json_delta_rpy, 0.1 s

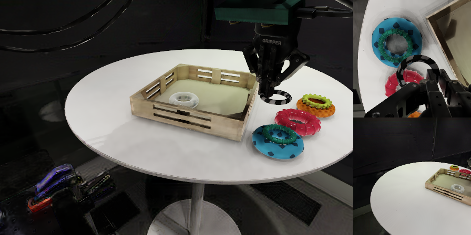R 583 -129 99, 2 -3 -100, 14 99 -2, 11. Camera 166 -313 288, 56 64 -52, 74 -67 -2

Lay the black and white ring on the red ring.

{"arm": {"position": {"x": 14.6, "y": -8.3, "z": -12.1}, "rotation": {"roll": -0.1, "pitch": 0.0, "yaw": 1.5}, "grip": 0.00}}
